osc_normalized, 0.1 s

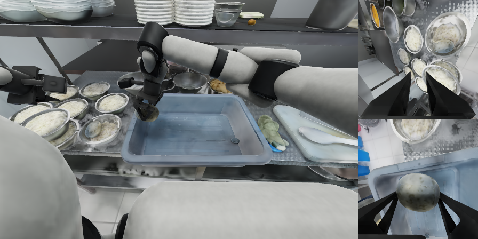R 425 180 176, -10 27 -96, 98 -16 -15, 84. L 412 471 259, 63 1 -78, -78 0 -63, 32. Base. Camera 64 60 506, 70 0 -72, 1 -100 1

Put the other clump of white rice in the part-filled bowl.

[0.003, -0.003, -0.001, 0.000, 0.000, 0.000, -0.84, 0.000, 0.000, 0.000, 0.000, 0.000, 0.000, 0.28, 0.012, 0.019, 0.012]
